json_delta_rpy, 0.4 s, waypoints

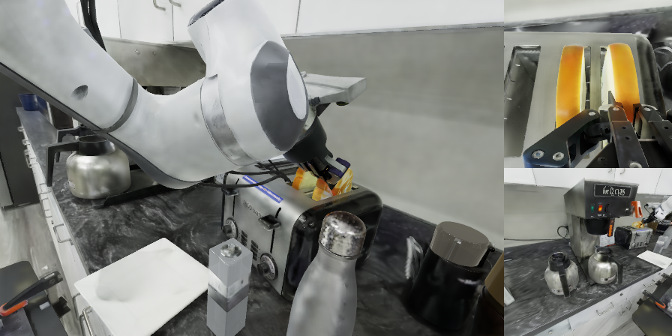R 561 -318 213, 71 -18 -68, -25 -97 -1, 11. Camera 123 -470 387, 74 57 -35, 63 -77 9

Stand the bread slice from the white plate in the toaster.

{"arm": {"position": {"x": -1.0, "y": -0.6, "z": 0.7}, "rotation": {"roll": -0.3, "pitch": 0.0, "yaw": -0.3}, "grip": 0.36}}
